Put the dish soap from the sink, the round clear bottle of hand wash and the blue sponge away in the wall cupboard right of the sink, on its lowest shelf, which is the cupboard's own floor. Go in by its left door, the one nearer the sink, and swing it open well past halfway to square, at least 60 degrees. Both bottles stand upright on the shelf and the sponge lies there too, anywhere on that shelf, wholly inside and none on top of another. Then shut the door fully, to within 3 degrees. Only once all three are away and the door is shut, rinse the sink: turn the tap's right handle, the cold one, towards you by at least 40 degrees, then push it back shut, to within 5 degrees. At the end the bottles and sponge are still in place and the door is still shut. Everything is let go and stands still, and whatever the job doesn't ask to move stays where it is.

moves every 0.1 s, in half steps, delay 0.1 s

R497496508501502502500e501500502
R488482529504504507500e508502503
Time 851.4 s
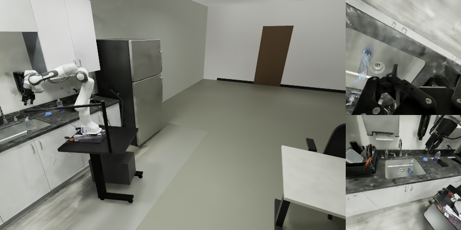C523 R141663689481596478505479402087e270590730

R475462562508508515500e518504508
R461436607513516523500e532508515
R455408646515522532500e547512523
R456382683519528539500e561516527
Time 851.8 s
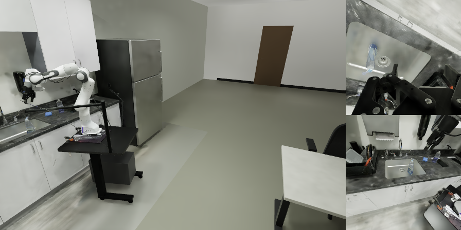C523 R135656701472595484502484401087e273591732

R465360712521532545500e573522532
R482346737522536550500e583528536
R498388670516526536500e565524525
R514384682517528538500e569528527
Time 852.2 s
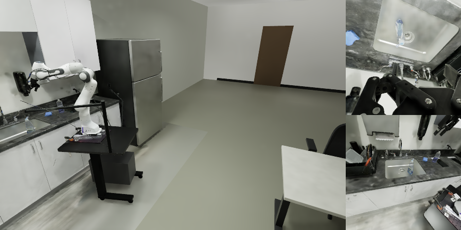C523 R130635735450587501489494401087e281593736

R527374709521532542500e575534530
R548356757524538548500e584544538
R546394691516528536500e568536528
R570394700515528538500e573544532
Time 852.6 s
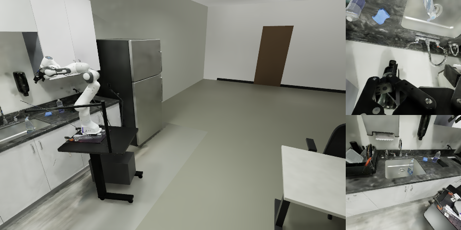C523 R134616769435574520472502404087e291598741

R590394714517532541500e577552533
R616394750521538545500e584564538
R595428680515528532500e565552528
R608440674514526531500e566560530
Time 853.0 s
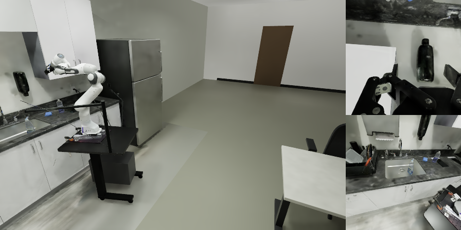C523 R148601804428557539455504411087e301605745

R618450676515526532500e566566530
R638460699518530535500e570576534
R652478702516528534500e573586534
R652498681514526531500e570590534
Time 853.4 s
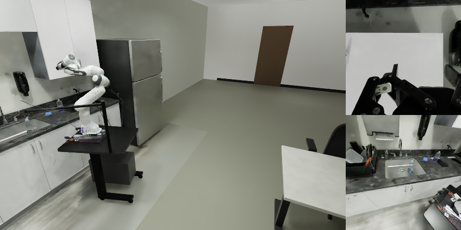C523 R168594834428542555441504420087e311615750

R638512653513522526500e562588531
R620522627511518525500e554582527
R599528600510514520500e544574523
R576528577509510516500e534564518
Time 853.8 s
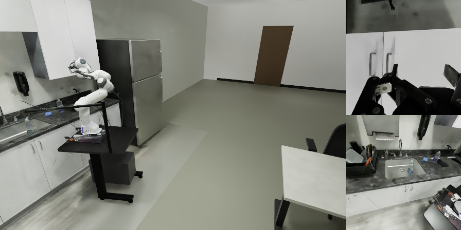C523 R189598858432530566431502428087e319626753

R555524553506506513500e526550514
R531516529504502510500e518536511
R512508511502500506500e511522509
hold
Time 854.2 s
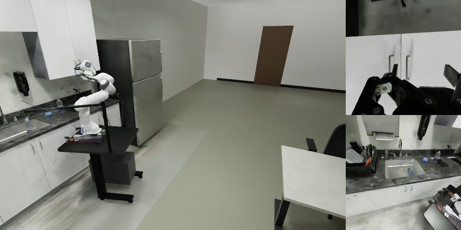C523 R197601866433526570428500431087e322632755

R493500495
R493500495
R493500495
R493500495
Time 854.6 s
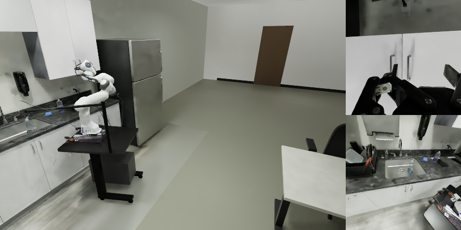C523 R197601866433526570428500431087e322632755

R495500497
hold
hold
hold
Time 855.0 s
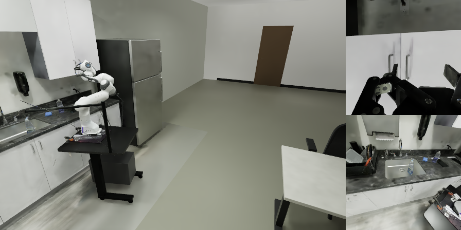C523 R196601865432525569428500430087e322633756

hold
hold
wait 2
R491496514500500500494
R481490527499498498494
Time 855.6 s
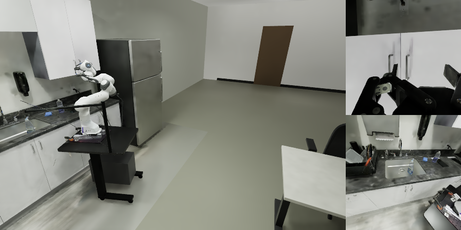C523 R196601865432524569429499430086e322633757

R461480558496498495483
R443466587495498491488
R422456620492498488473
R406446639491498484483
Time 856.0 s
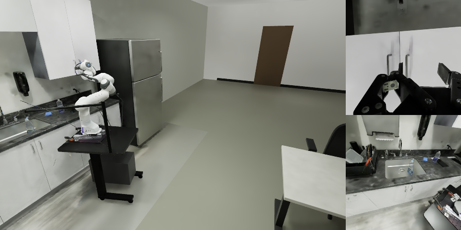C523 R190600873430526566431497428068e316632766

R402448640491500484476
R405450631494502484485
R424462610497504487494
R440470593499504490500
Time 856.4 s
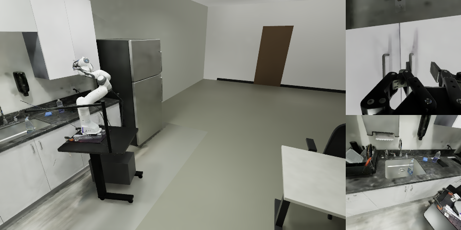C523 R174596891429532563433497426044e302627781

R464476569501506492500
R481480551501506492500
R497478532501506492500
R506476522502506493500
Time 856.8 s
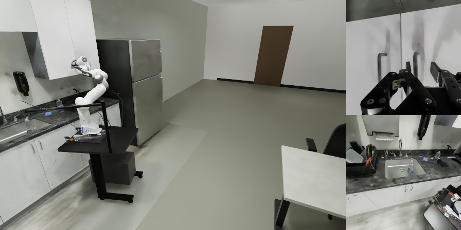C523 R168597899430532563433497426044e293626788

R511476512500504494460
R511478509500504494460
R509480508499504493460
R508480506499504493468
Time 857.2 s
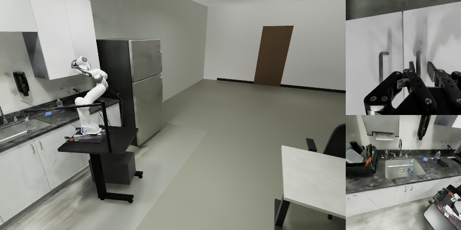C523 R168596900430532564432497427022e291625788

R507482505500504494478
R503486500500502494487
R499486498502502499491
R499486498503500500491
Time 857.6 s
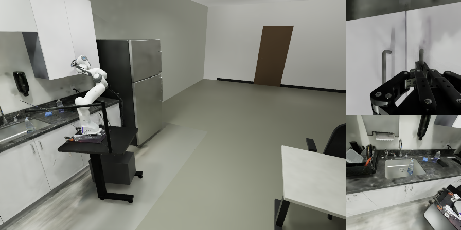C523 R169595901432535564431499428009e291624788

R499486498504500502491
R499486498
R499486498
R499486498
R499486498
R514486488503502503491
R527486479
R559486456503508503491
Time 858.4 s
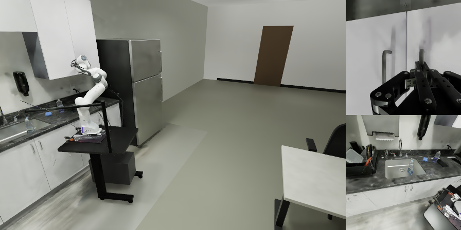C523 R169595901433536564431500428009e291623786

R589486432503512503491
R620486400503516503491
R638486376504520505491
R639486356504522505491
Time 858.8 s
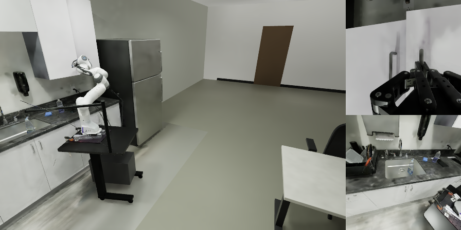C523 R181595892437537568427500432009e300621776

R635486344505522506491
R620486333505520506491
R610486326507518508491
R597486316507516508491
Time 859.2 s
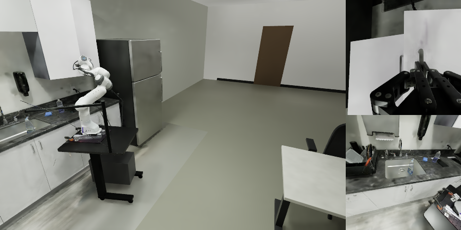C523 R198595873447539575418500442009e313619754

R586486307508516509491
R571486296508514509491
R559486291509514511491
R540486286509512511491
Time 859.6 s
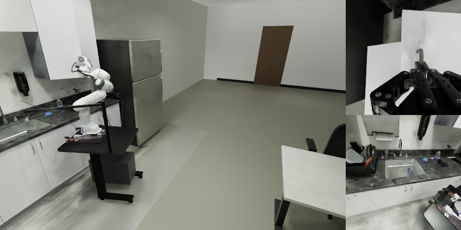C523 R209595850456540581412501452009e321624734

R528488284511512509491
R508488282511512509491
R494488284511512509491
R476488289512512511491
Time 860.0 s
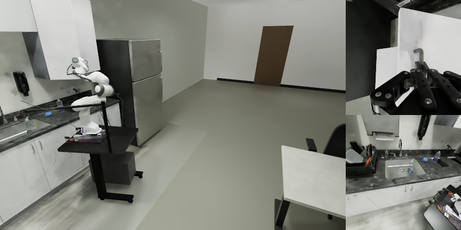C523 R214595823465540584408502461009e324631718

R462488296512512511491
R446488305514512509491
R434488316512512508491
R425490334512514508491
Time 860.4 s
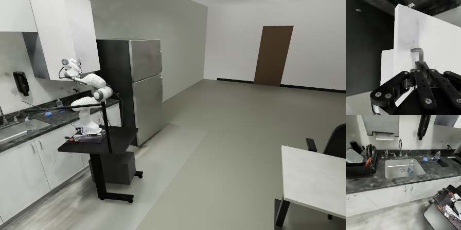C523 R209595794472539588405501469009e323634708

R421490353509514508491
R428490385505516506491
R436490412504516505491
R453492440503514503491
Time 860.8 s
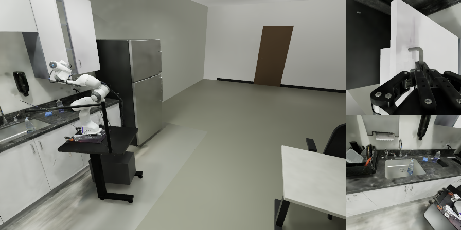C523 R198594772475536590404501473009e319630702

R464492459504512505491
R478492482504510505491
R490492495504508505491
R495492504504506505491
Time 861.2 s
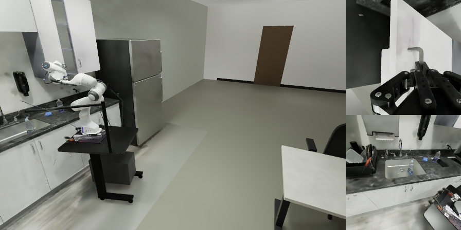C523 R194594767478536591403501476009e314626699

R498492507504506505491
R498492507505506506491
R499492508505506506491
R499492508505506506491
R499492508505506506491
R499492508505506506517
R499490508505506506517
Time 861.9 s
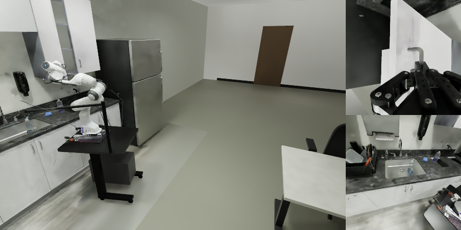C523 R194595767478537590403501476009e314625699

R499490508505506506517
R504490507505506506508
R508490506507506505500
R512490505507506505500
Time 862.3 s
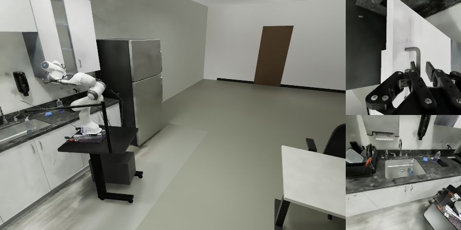C523 R192594767478537590403500477026e313624699

R515492484507504502500
R519494464
R531500438500500500500
R546506419496498498500
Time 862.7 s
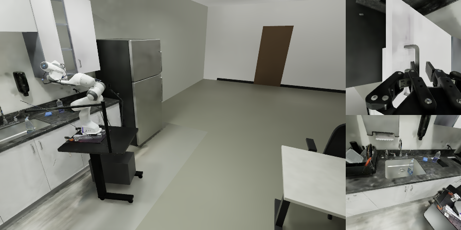C523 R192593764479533592403499477026e313625697

R575520431483492496500
R597532449474484491500
R627546487463472485500
R646558515454462482500
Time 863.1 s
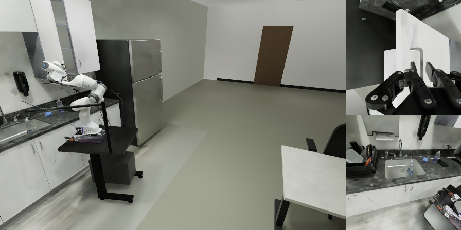C523 R203594756477541588403498475026e319632701

R638566557460454482511
R619570584468450485511
R576574620481452487522
R542574647492458491513e552602644
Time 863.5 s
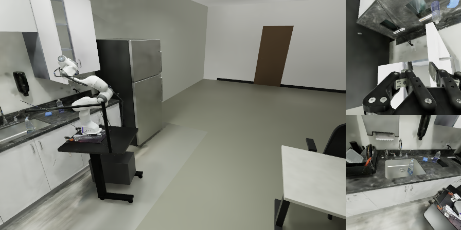C523 R222598767463556574410497457038e329644716

R500566663499466493526e532572627
R464558668502470496517
R439548666502474496523
R429542664503476495515
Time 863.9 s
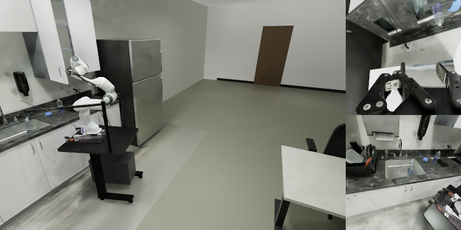C523 R223604795456557569415497448064e333651731

R428536654503478495524e490472562
R427532644503480495516e485458553
R444524594502486493508
R464514550502490493500
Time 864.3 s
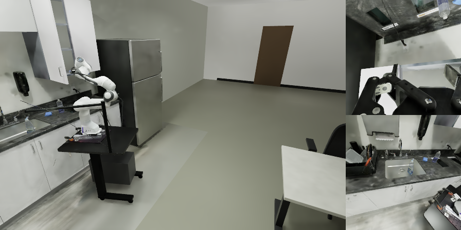C523 R215609817450556566419496442088e333650738

R476504518502492493500
R481502506502494493500
R484506503502494493500
R483508502502494493500
